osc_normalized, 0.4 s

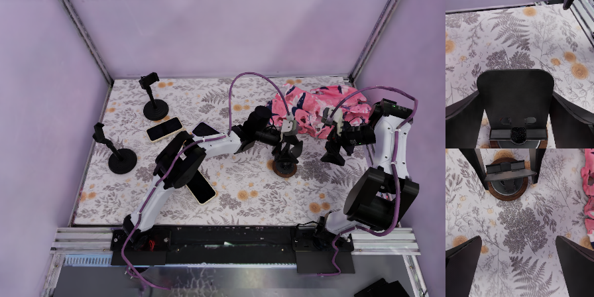R 259 -318 185, 28 65 -70, 92 -38 1, 86. L 280 -238 120, -25 -95 -21, -97 24 6, 68. Camera -185 -8 955, 50 3 -87, 1 -100 -3

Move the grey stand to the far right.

[0.000, 0.000, 0.000, 0.000, 0.000, 0.000, -1.00, 0.176, 0.134, 0.357, -0.029, -0.018, 0.201, 0.37]
